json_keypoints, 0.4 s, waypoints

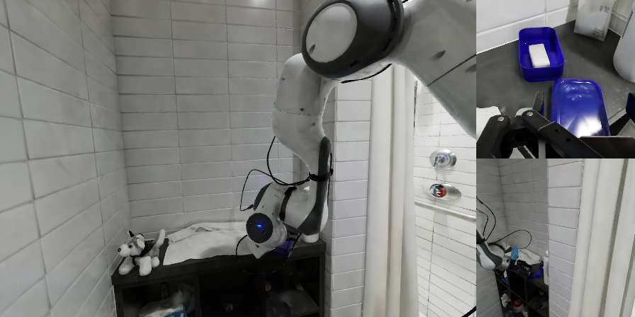R 561 -146 341, 43 -76 -48, -87 -50 0, 84. Camera 89 417 721, 79 -60 -10, -61 -79 -3
{"arm": {"points": [508.5, -54.3, 398.1, 605.7, -120.4, 340.9, 515.7, -171.8, 341.2]}}

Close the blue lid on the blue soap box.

{"arm": {"points": [516.2, -59.7, 364.9, 612.4, -127.5, 307.8, 521.5, -177.4, 308.3]}}
